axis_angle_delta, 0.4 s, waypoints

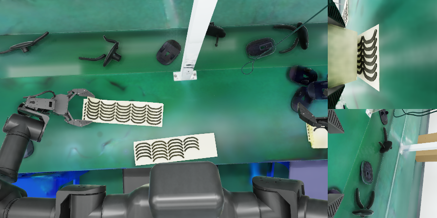R 338 -503 214, 77 35 -53, 41 -91 0, 107. L 347 320 47, -8 -84 -54, 100 -10 1, 101. Camera 158 34 1113, 17 -1 -99, -4 -100 0

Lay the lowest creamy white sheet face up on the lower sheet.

right gripper: 10.8
left position: 0.1 1.1 -1.4; rotation: -0.14 0.21 0.97 0.5; gripper: 10.8
